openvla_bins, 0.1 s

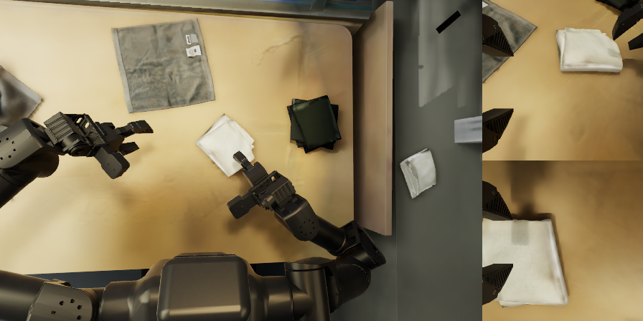R 2 11 999, -33 -29 90, -49 -76 -42, 58. L -294 -69 877, 36 -13 92, -69 63 36, 69. Camera 1062, 14 -1 -99

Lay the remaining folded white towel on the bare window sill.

128 129 136 127 129 128 141 128 128 128 128 128 128 165
